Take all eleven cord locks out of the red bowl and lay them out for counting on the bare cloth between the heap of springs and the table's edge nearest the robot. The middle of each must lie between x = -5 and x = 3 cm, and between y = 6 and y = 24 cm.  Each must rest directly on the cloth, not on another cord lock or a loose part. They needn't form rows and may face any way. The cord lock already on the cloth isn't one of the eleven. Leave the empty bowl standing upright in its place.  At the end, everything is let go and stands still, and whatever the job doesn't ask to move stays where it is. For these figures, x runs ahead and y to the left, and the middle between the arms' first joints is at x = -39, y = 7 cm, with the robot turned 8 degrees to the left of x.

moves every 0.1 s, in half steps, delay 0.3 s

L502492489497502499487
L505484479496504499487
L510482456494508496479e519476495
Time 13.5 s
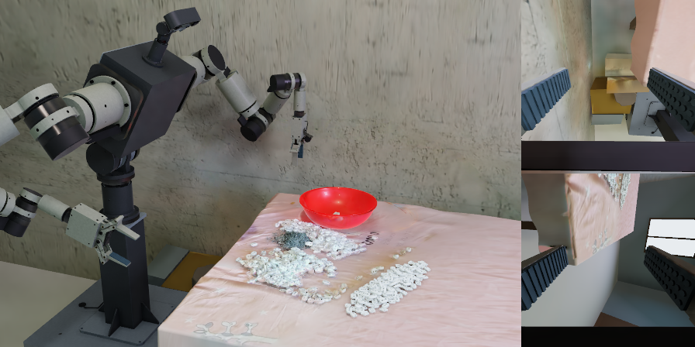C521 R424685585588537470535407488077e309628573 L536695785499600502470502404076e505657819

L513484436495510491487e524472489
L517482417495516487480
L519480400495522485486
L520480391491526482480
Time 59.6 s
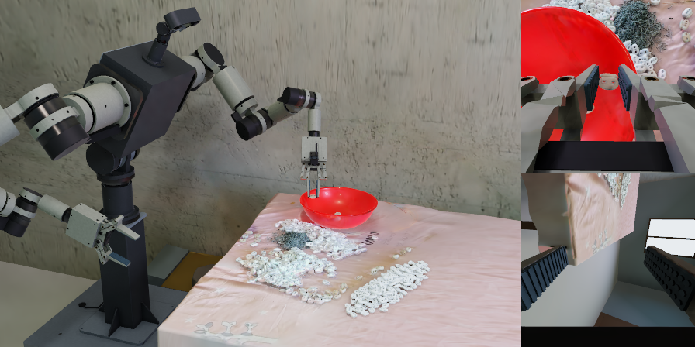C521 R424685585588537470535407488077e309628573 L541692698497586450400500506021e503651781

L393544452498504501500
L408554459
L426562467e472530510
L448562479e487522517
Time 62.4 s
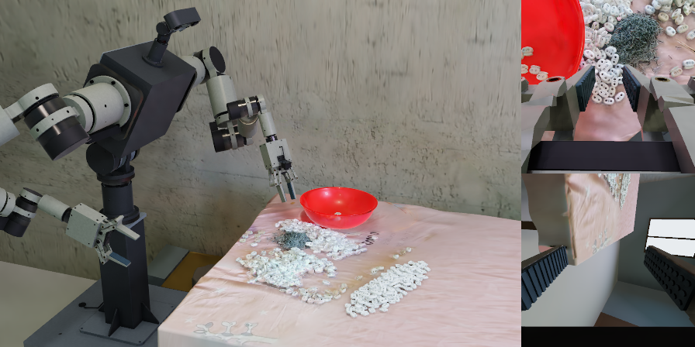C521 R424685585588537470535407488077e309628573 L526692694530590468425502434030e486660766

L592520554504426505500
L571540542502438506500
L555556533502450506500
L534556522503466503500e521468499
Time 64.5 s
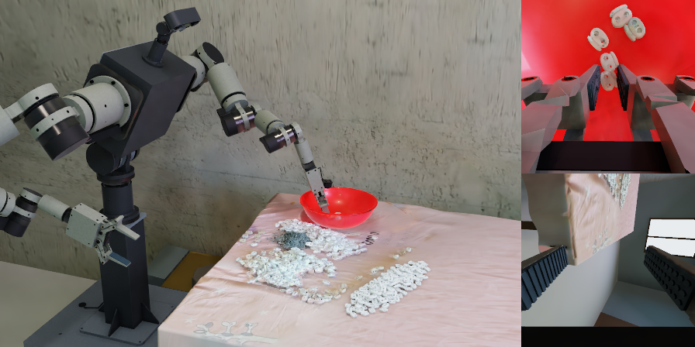C521 R424685585588537470535407488077e309628573 L557715711534594508512505401017e495641758

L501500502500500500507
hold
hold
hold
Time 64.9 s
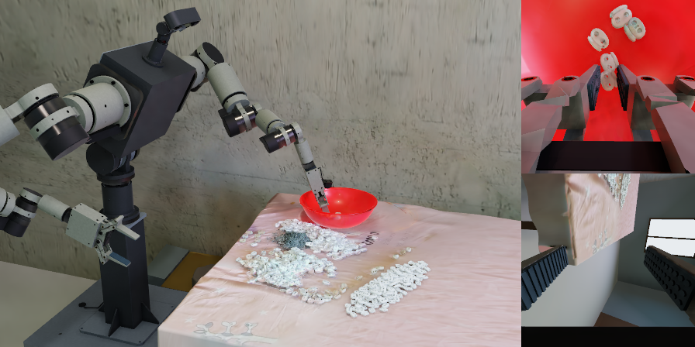C521 R424685585588537470535407488077e309628573 L557715711534594508512504401017e496641759

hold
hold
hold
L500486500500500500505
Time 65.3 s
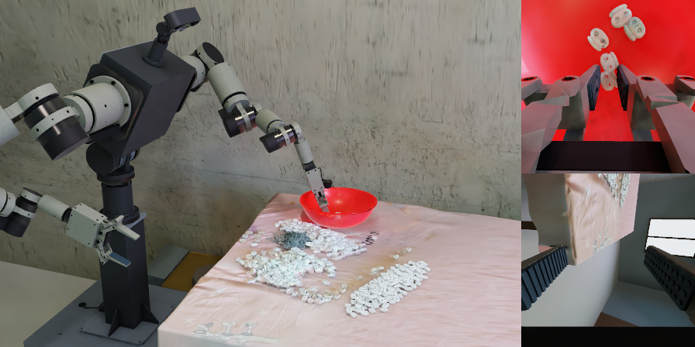C521 R424685585588537470535407488077e309628573 L557715711534594508512504401017e496641759

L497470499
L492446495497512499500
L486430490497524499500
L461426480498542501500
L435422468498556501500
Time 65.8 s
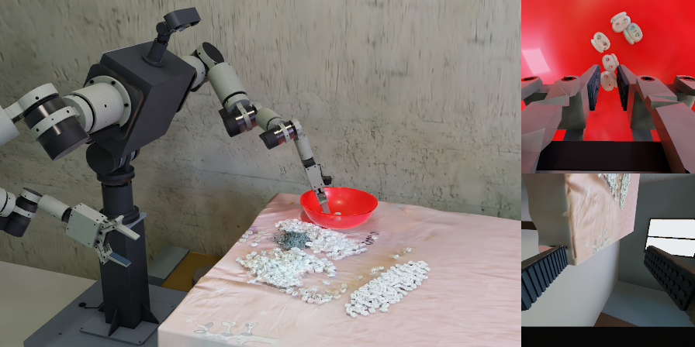C521 R424685585588537470535407488077e309628573 L556710711534594508510504401017e496641760

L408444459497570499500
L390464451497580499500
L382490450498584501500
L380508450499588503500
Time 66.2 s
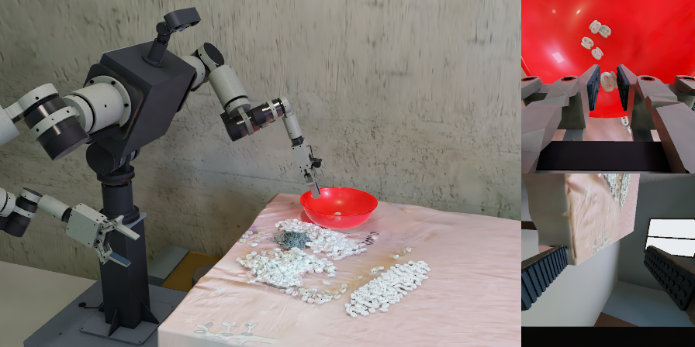C521 R424685585588537470535407488077e309628573 L548695707535594497482503402018e497646764

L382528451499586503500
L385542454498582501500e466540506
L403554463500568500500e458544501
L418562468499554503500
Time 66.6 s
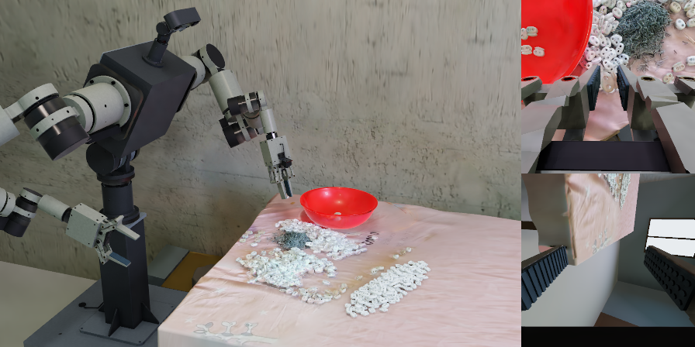C521 R424685585588537470535407488077e309628573 L519693694522594473420502439018e495654768

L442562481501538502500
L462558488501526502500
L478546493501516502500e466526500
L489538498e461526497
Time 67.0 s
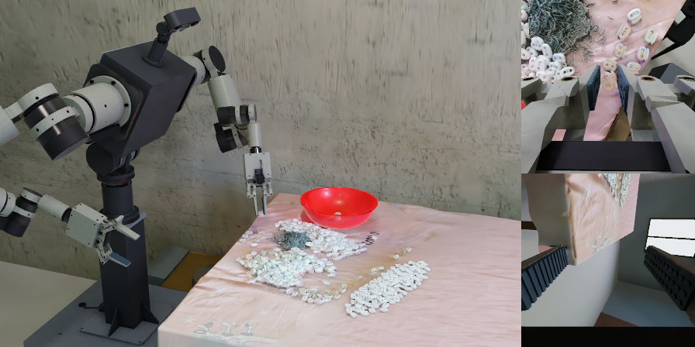C521 R424685585588537470535407488077e309628573 L500704686507593465401501483018e489661770

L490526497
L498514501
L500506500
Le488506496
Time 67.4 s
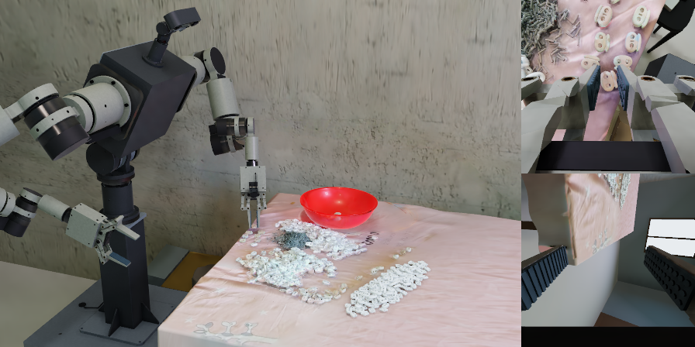C521 R424685585588537470535407488077e309628573 L496714685503594465400500493018e484665770

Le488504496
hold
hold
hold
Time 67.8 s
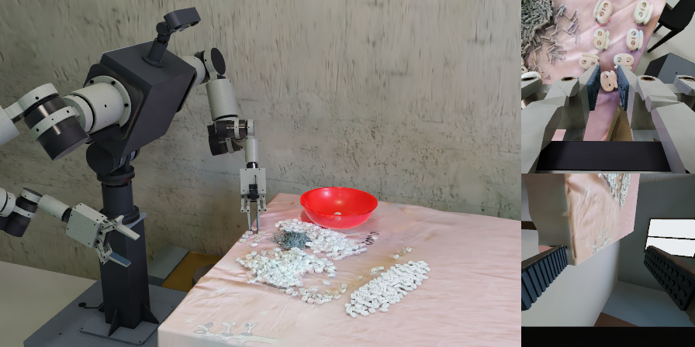C521 R424685585588537470535407488077e309628573 L496715685503594465400500493018e482666770

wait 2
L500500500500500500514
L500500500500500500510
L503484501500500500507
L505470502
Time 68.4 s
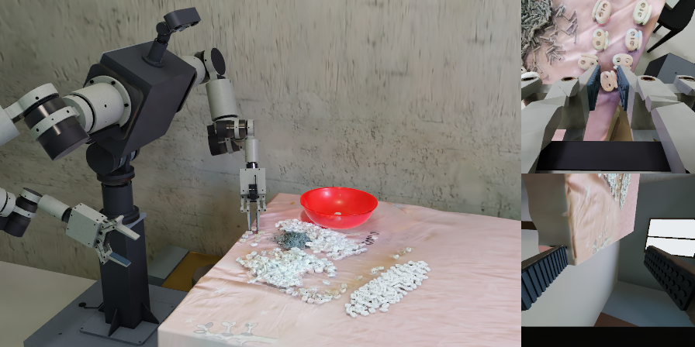C521 R424685585588537470535407488077e309628573 L496715685503594465400500493018e482666770

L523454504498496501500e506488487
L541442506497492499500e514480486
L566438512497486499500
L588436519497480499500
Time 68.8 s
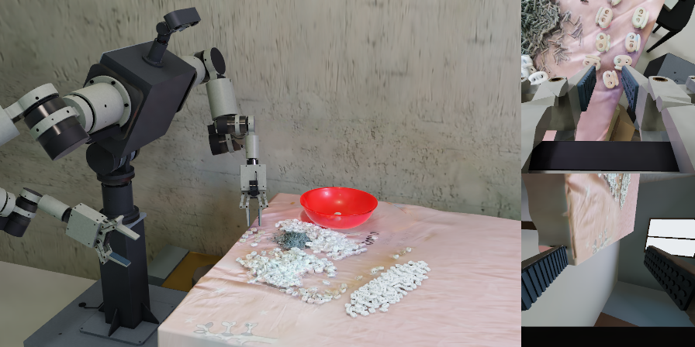C521 R424685585588537470535407488077e309628573 L497711686503594465400500492028e483665769

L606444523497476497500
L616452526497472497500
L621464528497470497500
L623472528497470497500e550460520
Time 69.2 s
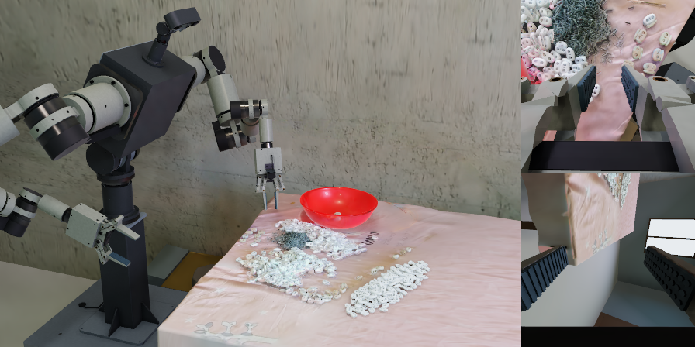C521 R424685585588537470535407488077e309628573 L513698689508593464402501481028e489659768

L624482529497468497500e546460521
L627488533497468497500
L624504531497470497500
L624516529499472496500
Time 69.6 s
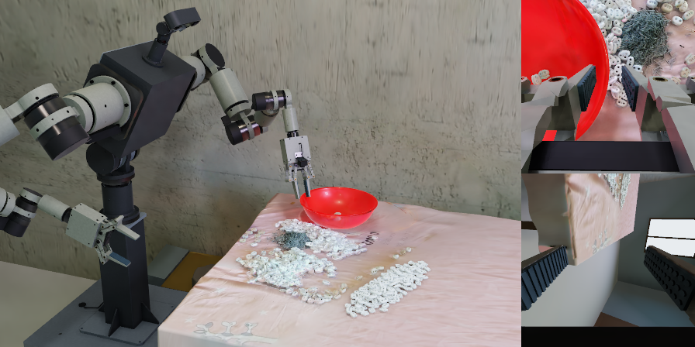C521 R424685585588537470535407488077e309628573 L539691695518592465409502459028e498651771

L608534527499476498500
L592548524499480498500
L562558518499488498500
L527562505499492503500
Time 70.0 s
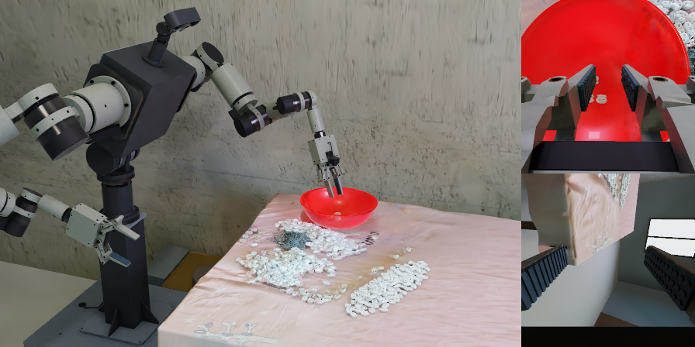C521 R424685585588537470535407488077e309628573 L562692700526591467419503442028e504644773

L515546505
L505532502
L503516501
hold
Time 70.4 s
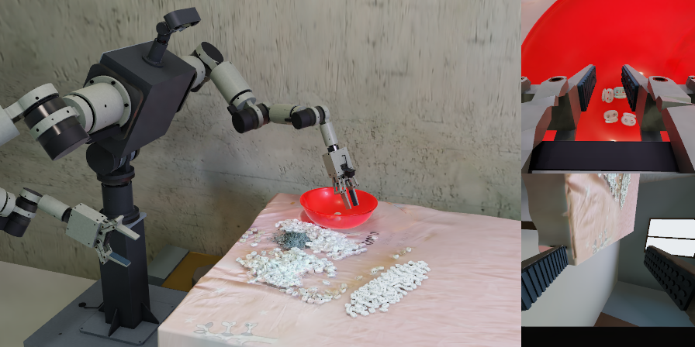C521 R424685585588537470535407488077e309628573 L577705704531590469426503433028e503642769

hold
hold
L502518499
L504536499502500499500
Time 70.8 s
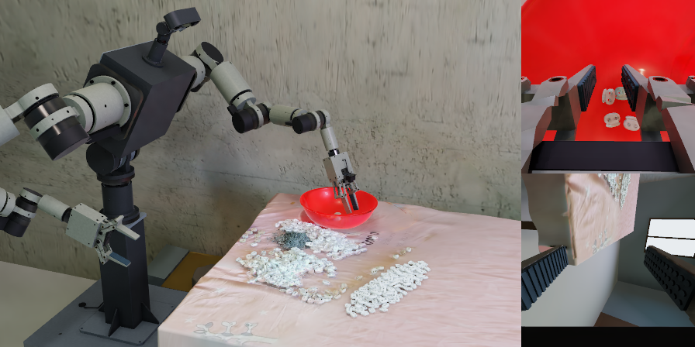C521 R424685585588537470535407488077e309628573 L577708704531590469426503433028e503642769

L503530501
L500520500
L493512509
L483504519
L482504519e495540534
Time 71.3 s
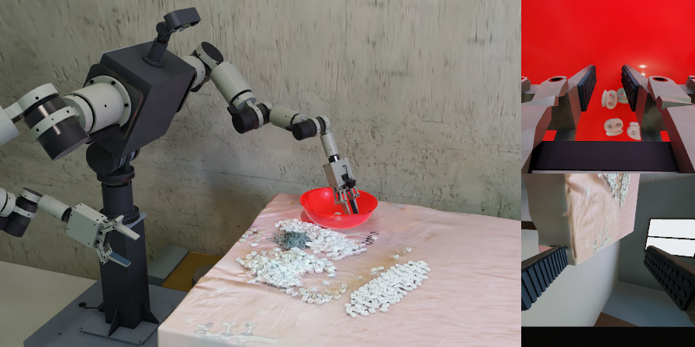C521 R424685585588537470535407488077e309628573 L578713704532590470426504433028e503642769

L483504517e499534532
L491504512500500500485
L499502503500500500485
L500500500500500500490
